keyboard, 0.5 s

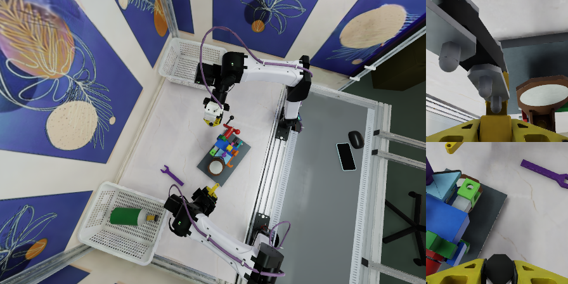R -10 601 221, -25 68 -69, -96 -9 26, 14. L -13 723 -60, 36 86 37, -70 -2 72, 16. Camera 847, -1 97 23, 100 1 0

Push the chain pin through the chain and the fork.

R> a9 f27 s13 k8 q1 l1 x14 L> a33 r37 w44 q11 x16
